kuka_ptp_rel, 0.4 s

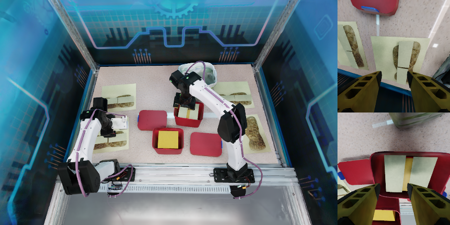R joints 38 117 111 -78 0 46, 327 -52 146, 7 6 -100, -14 -99 -7, 55. L joints 5 66 51 -62 0 87, 218 325 118, 21 2 -98, -97 -14 -21, 53. Camera -155 -9 975, 48 4 -88, 1 -100 -4

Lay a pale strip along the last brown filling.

R: PTP_REL {A1 -0.10, A2 -0.23, A3 -0.45, A4 0.42, A5 -0.24, A6 -0.25}
R: GRIP(55.9)
L: GRIP(53.8)
